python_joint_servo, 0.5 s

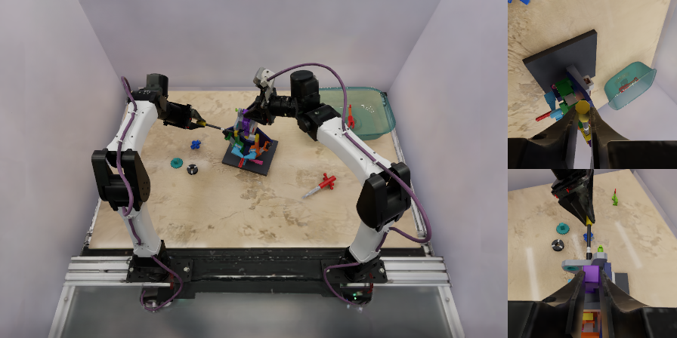R joints 28 103 93 -9 -42 -16, 409 29 288, 31 92 -25, 95 -31 3, 16. L joints -2 112 101 -52 23 -74, 457 194 173, 39 -41 -83, 81 -27 51, 13. Camera -155 12 954, 48 0 -87, 0 -100 0
right.servo_j([0.480, 1.793, 1.617, -0.162, -0.732, -0.283])
right.gripper.move(0.016)
left.servo_j([-0.031, 1.951, 1.755, -0.910, 0.403, -1.298])
left.gripper.move(0.013)

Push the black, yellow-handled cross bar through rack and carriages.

right.servo_j([0.481, 1.791, 1.621, -0.164, -0.732, -0.281])
right.gripper.move(0.000)
left.servo_j([-0.058, 1.934, 1.728, -0.886, 0.391, -1.328])
left.gripper.move(0.000)
